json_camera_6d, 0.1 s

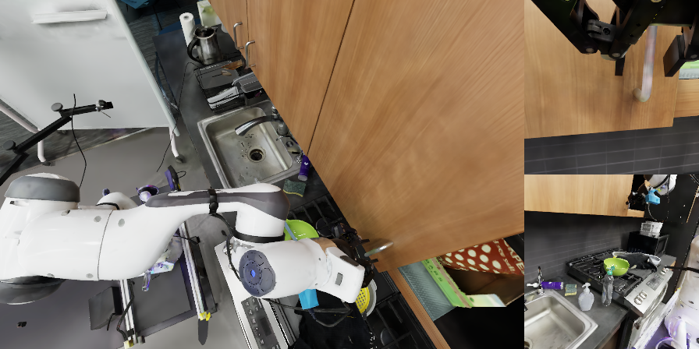R 251 183 613, 77 9 63, 25 87 -43, 43. Camera 1357, 0 -45 -89
{"arm": {"position": [0.251, 0.183, 0.613], "rotation": [0.592, -0.484, -0.645, 0.246, 0.870, -0.428], "gripper": 0.043}}

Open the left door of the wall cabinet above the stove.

{"arm": {"position": [0.258, 0.182, 0.608], "rotation": [0.580, -0.498, -0.645, 0.254, 0.863, -0.437], "gripper": 0.004}}
